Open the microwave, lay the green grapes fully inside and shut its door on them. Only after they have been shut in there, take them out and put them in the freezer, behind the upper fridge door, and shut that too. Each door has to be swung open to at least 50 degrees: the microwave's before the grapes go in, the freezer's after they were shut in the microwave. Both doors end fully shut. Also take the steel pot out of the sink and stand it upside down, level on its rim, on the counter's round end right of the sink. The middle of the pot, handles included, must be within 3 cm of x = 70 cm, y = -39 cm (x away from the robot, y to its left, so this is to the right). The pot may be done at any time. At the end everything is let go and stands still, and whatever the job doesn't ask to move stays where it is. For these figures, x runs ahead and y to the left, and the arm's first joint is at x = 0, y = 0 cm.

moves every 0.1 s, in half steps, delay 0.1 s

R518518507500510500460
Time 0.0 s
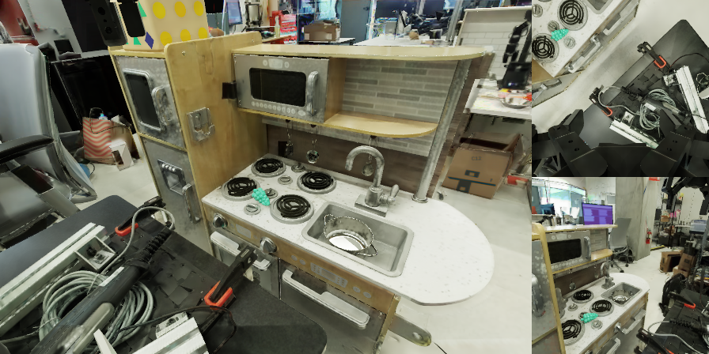C532 R460506338502600503517503401085

R536534511500518500460
R567568522500536502460
R587588529500546502460
R601606533500556502472
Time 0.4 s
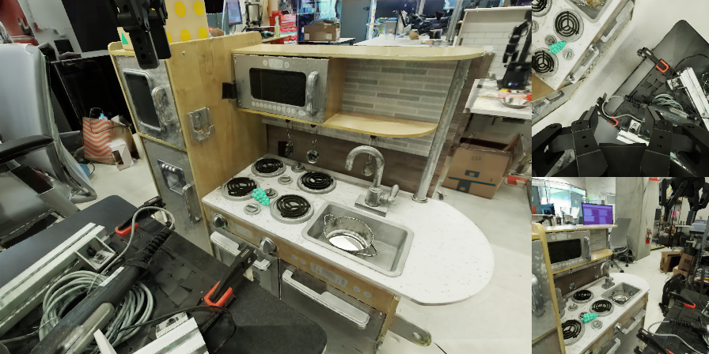C532 R468513341503600503502503400049

R603608534498556502482
R603610534498558504492
R603612534498556504500
R605610534500556502500
